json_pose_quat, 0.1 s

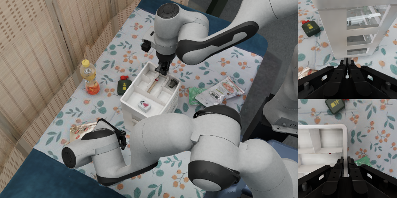R 504 -112 239, -1 -1 -100, -14 -99 1, 8. L 578 157 110, -18 -68 -71, -97 25 0, 1. Camera 264 610 1327, 20 -46 -87, -92 -39 0
{"right": {"position": [0.504, -0.112, 0.239], "rotation": [0.003, 0.998, -0.068, -0.003], "gripper": 0.008}, "left": {"position": [0.578, 0.157, 0.110], "rotation": [0.303, 0.565, -0.731, 0.234], "gripper": 0.001}}

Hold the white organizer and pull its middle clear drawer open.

{"right": {"position": [0.525, -0.105, 0.234], "rotation": [0.003, 0.997, -0.075, -0.003], "gripper": 0.000}, "left": {"rotation": [0.304, 0.564, -0.731, 0.234], "gripper": 0.000}}
